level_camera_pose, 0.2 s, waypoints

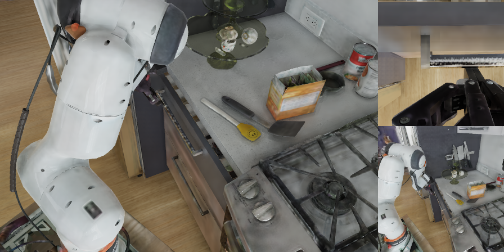R -104 848 868, 40 91 15, 41 -4 -91, 0. Camera 762, 1 75 66, 100 -1 0
R474712467540591515541496409000

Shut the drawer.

R483713475538591518543500410000
